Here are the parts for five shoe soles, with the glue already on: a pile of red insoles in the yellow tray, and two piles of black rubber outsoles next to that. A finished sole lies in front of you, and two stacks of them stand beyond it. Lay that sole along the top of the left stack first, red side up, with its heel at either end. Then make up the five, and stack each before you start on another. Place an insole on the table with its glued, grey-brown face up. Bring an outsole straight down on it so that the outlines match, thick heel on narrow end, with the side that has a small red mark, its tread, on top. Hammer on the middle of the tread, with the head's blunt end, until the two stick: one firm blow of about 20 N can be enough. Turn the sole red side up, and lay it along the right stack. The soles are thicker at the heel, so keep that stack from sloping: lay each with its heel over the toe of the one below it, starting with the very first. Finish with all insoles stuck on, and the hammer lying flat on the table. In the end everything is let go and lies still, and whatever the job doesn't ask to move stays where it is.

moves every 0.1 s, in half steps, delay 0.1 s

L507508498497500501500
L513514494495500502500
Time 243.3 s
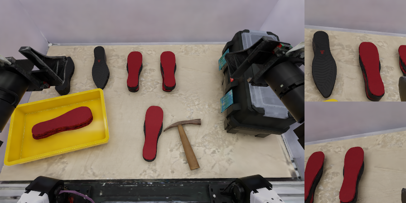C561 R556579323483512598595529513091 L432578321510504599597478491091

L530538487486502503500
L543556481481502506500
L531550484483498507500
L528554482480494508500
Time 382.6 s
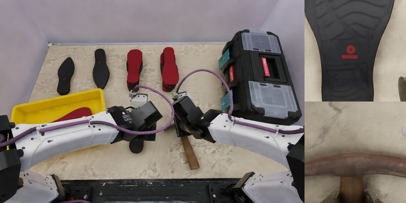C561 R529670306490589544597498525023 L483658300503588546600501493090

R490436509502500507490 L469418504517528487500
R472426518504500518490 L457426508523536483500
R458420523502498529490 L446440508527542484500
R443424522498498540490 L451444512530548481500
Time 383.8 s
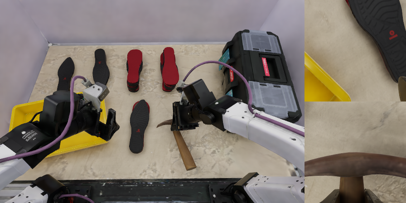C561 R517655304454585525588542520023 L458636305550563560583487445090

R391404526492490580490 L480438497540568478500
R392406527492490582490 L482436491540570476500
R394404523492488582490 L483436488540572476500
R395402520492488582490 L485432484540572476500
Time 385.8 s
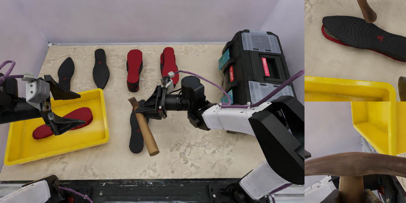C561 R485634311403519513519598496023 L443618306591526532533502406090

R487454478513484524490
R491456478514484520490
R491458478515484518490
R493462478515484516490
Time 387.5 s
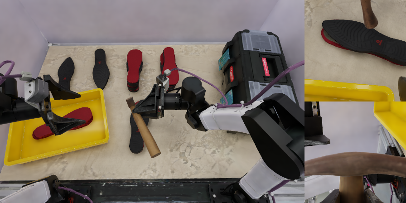C561 R483628308400508506508600503023 L444617306591525533534501406090

hold
hold
hold
hold
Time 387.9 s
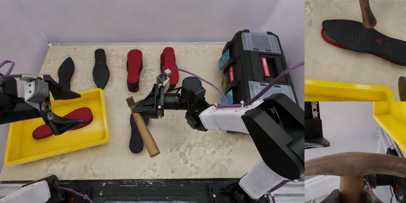C561 R483628308401508507508600502023 L444617306591525533534501406090

hold
hold
hold
R501496498
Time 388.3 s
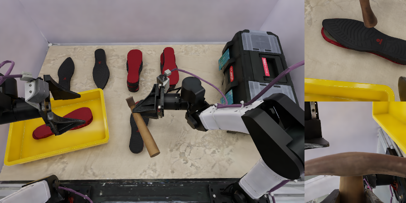C561 R483628308401509507509600501023 L444617306591525533534501406090

R501496498
R502526501503504499490
R503556503504508495490
R503586503505512493490
R500576506506510496490
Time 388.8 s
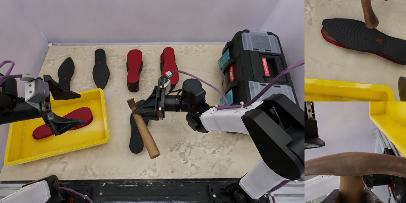C561 R484632308401511509511599501023 L444617306591525533534501406090

R504584501505508498490
R511580493506504500490
R517584487509500503490
R515570488508500503490
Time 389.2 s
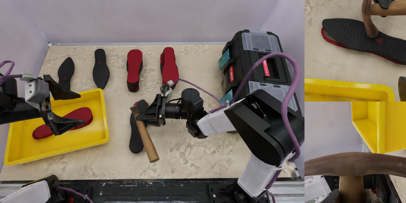C561 R485643306401511512512599503023 L444617306591525533534501406090

R499516504
R482468515492502493490
R482420519489504490490
R484376520492502493490
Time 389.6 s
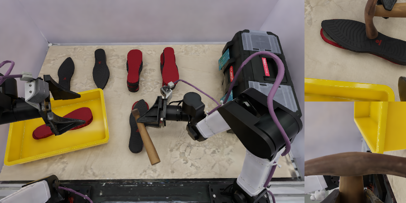C561 R485641307401511512512599503023 L444617306591525533534501406090

R506392494
R528438470
R526526469493500495490
R520594480486500491490
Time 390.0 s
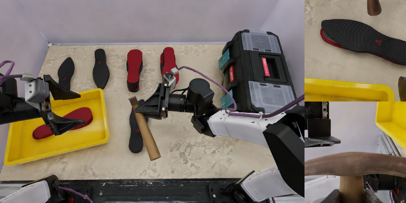C561 R487623304401508513509599508023 L444617306591525533534501406090

R506622494488498491490
R501596504
R506576500
R515562495512498507490
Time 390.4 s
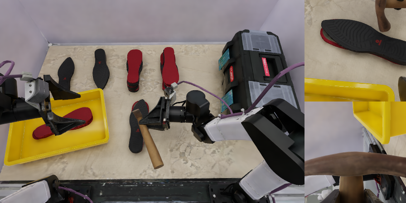C561 R488641302402516512516599497023 L444617306591525533534501406090

R520570490514498509490
R520566490511498506490
R502514505
R486466521492506493490
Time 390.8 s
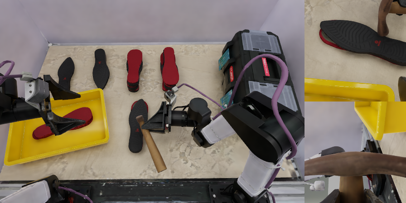C561 R490643300401507509507599509023 L444617306591525533534501406090

R485418524487508489490
R487376525492506493490
R489402547
R494454570495500496490
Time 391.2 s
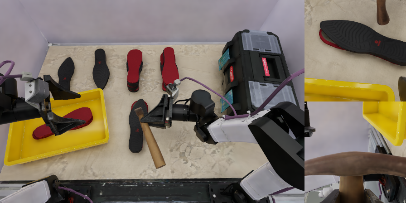C561 R489625303401507513509599509023 L444617306591525533534501406090

R496516575488500491490
R501574556483500489490
R501598528486498491490
R497602509493494495490
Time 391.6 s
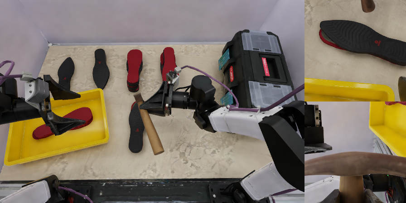C561 R489630312402512515513599502023 L444617306591525533534501406090

R497580503502494501490
R507574492505494504490
R516572485509494505490
R522580480511494506490
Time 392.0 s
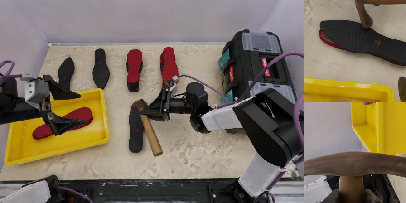C561 R489643311402515514515599499023 L444617306591525533534501406090

R519570481509494505490
R501514496
R484466514491502495490
R483418517486504491490
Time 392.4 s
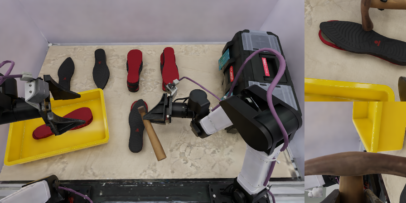C561 R490644310401509512510599507023 L444617306591525533534501406090

R485374518489502494490
R486394514
R490444509
R494504506489500494490
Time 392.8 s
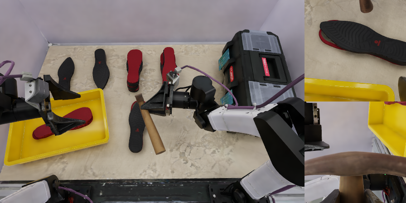C561 R489624312401507514508599510023 L444617306591525533534501406090

R494534504484500492490
R494526506489500494490
R494520506493498495490
R494518506495498496490
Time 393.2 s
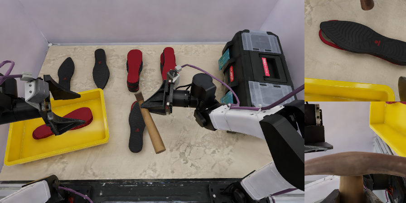C561 R489626311401510514511599505023 L444617306591525533534501406090

R492516505
R494508506
R494496504
R496488505
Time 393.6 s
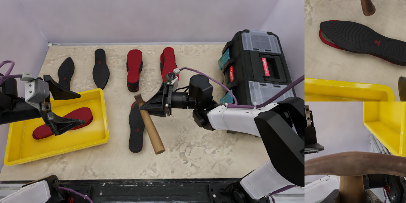C561 R489630312402514512514599501023 L444617306591525533534501406090

R499486504
R499492502
R500494500
R501496498
